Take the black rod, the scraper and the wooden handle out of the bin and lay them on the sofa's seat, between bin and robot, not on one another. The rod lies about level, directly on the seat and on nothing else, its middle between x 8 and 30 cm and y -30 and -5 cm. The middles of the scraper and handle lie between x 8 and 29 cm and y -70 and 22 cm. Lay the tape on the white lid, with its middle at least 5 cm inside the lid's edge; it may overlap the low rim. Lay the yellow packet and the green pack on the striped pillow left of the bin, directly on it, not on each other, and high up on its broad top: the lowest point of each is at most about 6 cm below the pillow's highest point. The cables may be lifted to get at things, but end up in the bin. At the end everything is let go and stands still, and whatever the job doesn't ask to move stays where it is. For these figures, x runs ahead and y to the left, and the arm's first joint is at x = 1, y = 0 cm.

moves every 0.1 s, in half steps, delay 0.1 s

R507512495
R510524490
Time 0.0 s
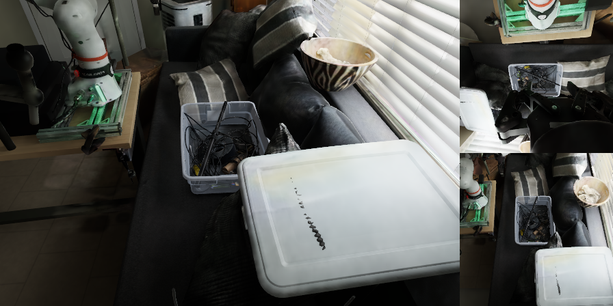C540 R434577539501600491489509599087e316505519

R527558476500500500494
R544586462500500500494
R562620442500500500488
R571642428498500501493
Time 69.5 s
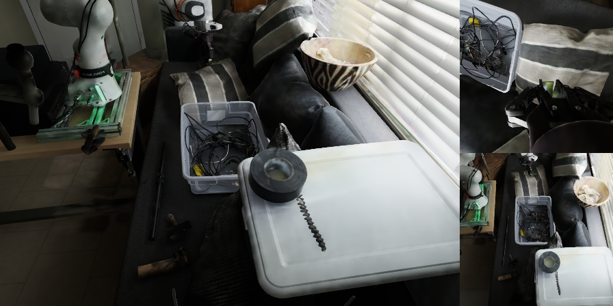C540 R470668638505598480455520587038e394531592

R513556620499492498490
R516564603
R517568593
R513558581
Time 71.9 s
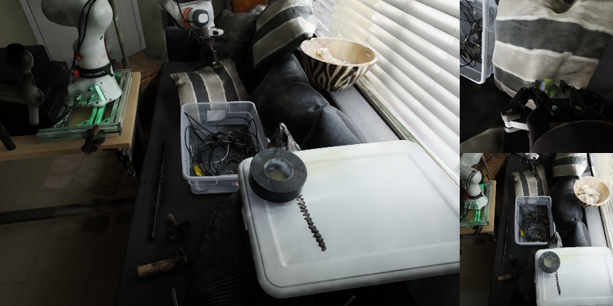C540 R472684662507598480452521585057e399557598

R497498495
R497498495
R497498495
R495498496
R495496496
R496496498
R496496501
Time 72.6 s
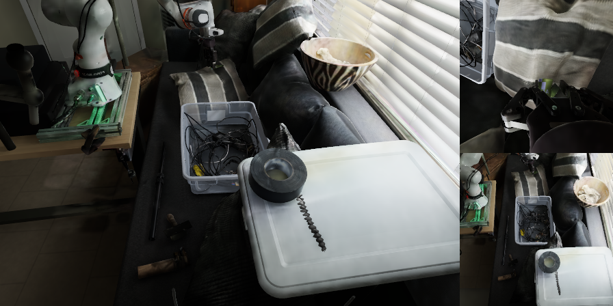C540 R472684661507598480452521585057e399557598

R496498501
R496500501
R496502501
R497502502
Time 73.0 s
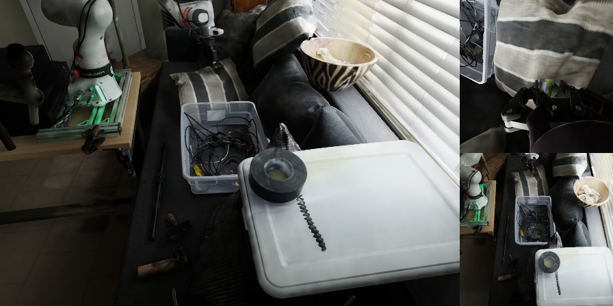C540 R472683661507598480452521585057e399556598

R498502504
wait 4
R500488503
R501474504
R500436493
R497404478
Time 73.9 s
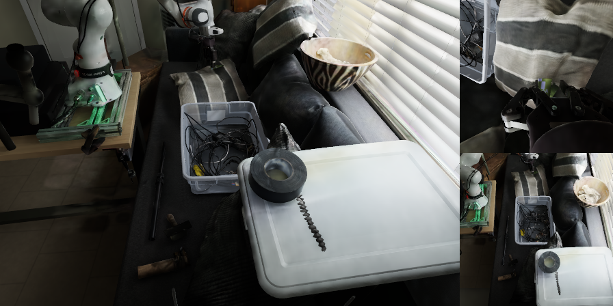C540 R472682662507598481452520585057e399554598

R496414417
R493436361
R491466316497504500494
R487486294497504500494
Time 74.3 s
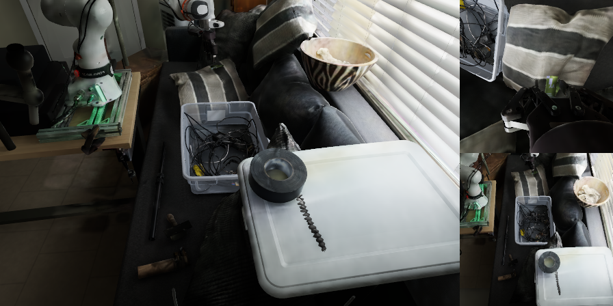C540 R473671653507598481452520585057e397542595

R482492290498504501491e497388441
R481490296e505398438
R483486305500504500494
R489484307
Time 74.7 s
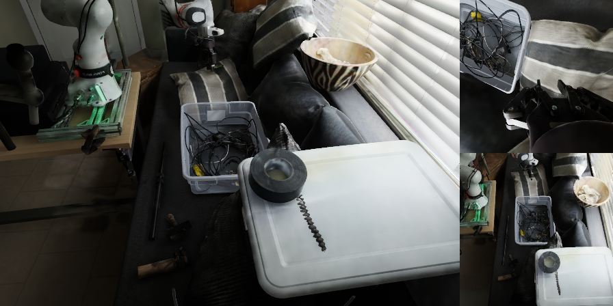C540 R473672623507598480454521586048e397528589

R492482310500502500494
R494484314
R495484315501500502494
R499484317
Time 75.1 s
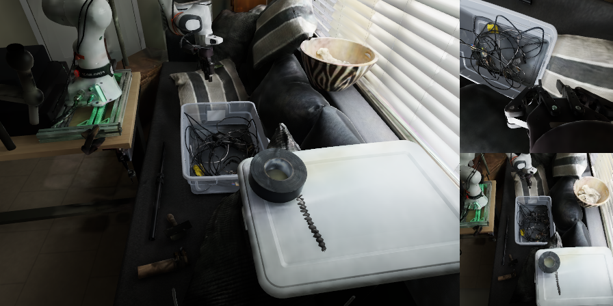C540 R472672593507598480455521587042e400519581

R500484319504502502495
R501484324508502504500e560452394
R502484325510502508494e565454381
R503484330511502509500
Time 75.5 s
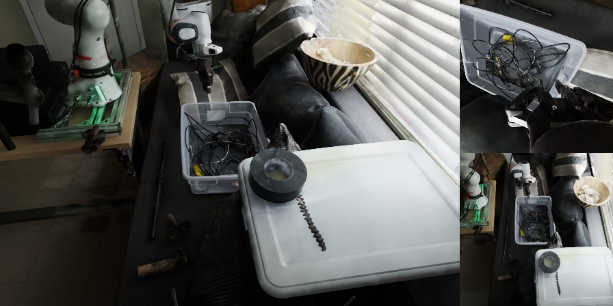C540 R471672564505598480456520588037e407514570

R507482329513502508494
R508482331512502506500
R508486333512500506494
R508488333510500508500
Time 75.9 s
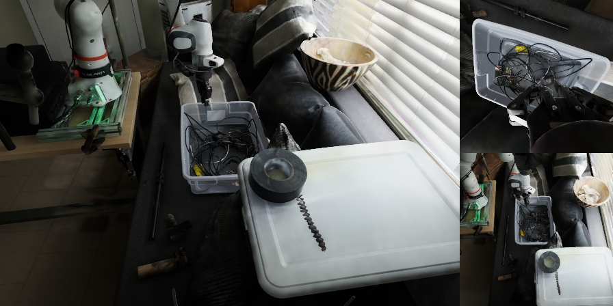C540 R471672535499599484458514590031e417510552

R509490332509500506494
R513490330509500506500
R512508333509500506495
R514524336510500508500
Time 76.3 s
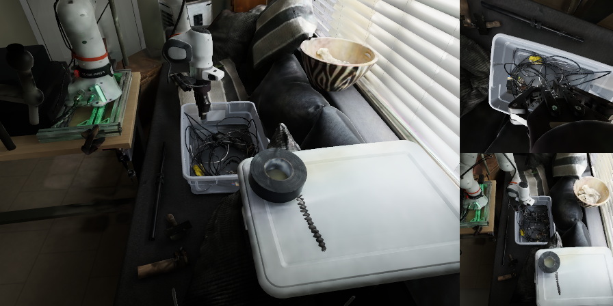C540 R470672508495599489459508591025e423510534

R517574368509502509500
R515624396508502511500
R515672441508500511500e601646407
R512704472508500511500e606674421
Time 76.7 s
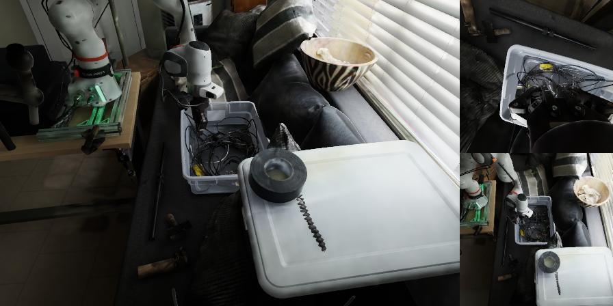C540 R468679488492599494461503592022e428515518

R516706489505500507500
R518694490
R520664491
R523636491
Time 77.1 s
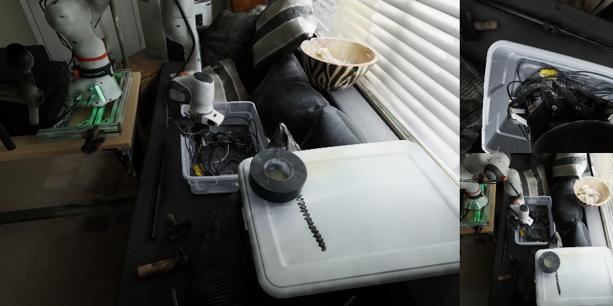C540 R466705487488599496461499592022e440536510

R523602491
R523578491
R523554491
R521538492
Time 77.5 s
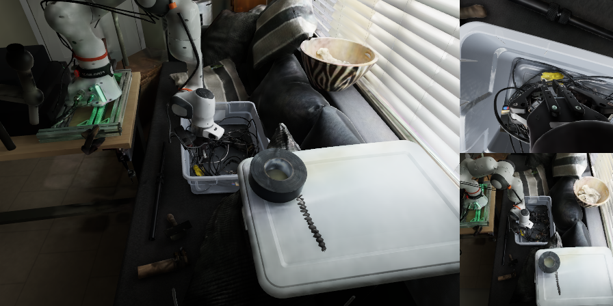C540 R466719486487599495460499592022e445550508

R521528495
R519522496
R517518496
R515518497
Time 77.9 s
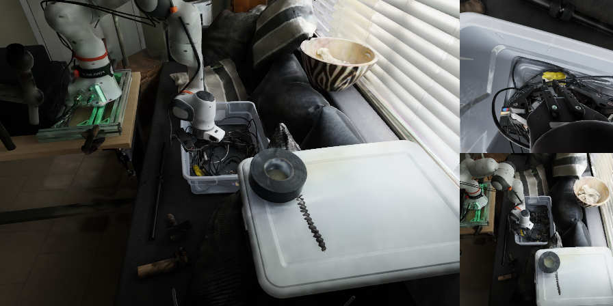C540 R466721486488599495460499592022e445552508

R514518495
R512518496
R508514497
R503510498
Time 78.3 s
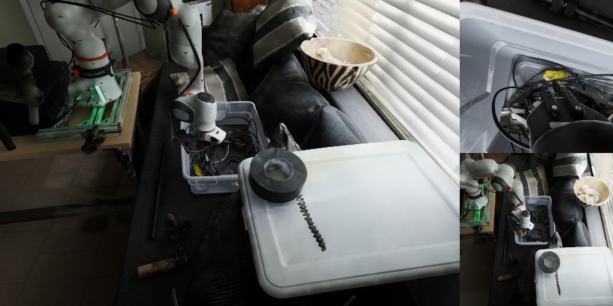C540 R468722486489599496460499592022e445553507

R501502502
hold
R500496503
R498494501
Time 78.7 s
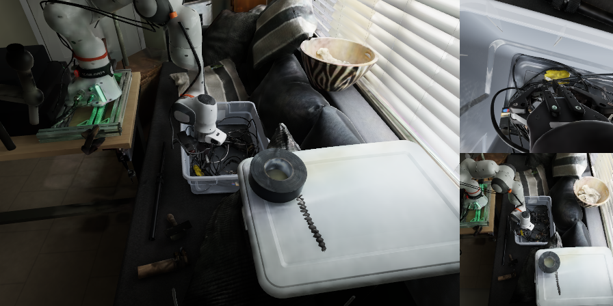C540 R468723485489599496461499592022e445555506

R498494501
R498494501
R498494501
R498494501
R498494501
R498494501
R490504500
R482514498
R468528496500502503500
R458540495
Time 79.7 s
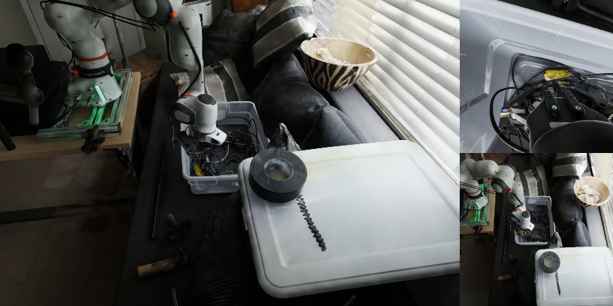C540 R468724486488599497461499592022e445555506

R458544500
R468542503
R482534510
R495528513498502494500
